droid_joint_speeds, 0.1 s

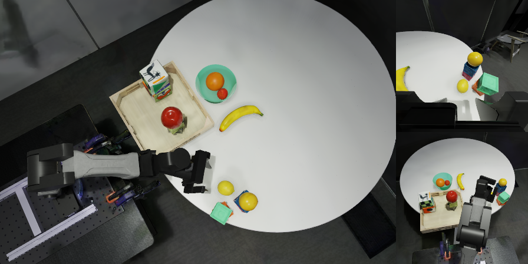R joints -21 112 64 16 18 5, 456 -223 118, 64 -57 -51, -62 -78 9, 74. Camera 394 -290 1123, 11 21 -97, 87 -49 -1

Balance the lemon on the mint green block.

[0.11, 0.21, -0.20, 0.42, 0.21, 0.11, 0.00]
